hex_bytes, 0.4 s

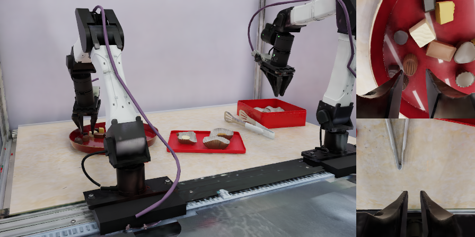R 353 206 1147, -11 97 24, 91 0 40, 17. L -311 326 1081, -4 93 36, 100 1 7, 31. Camera 367, 0 26 97, 100 0 0

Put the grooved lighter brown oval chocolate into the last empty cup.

800800800800800800CDF7F980C80780F801801A48
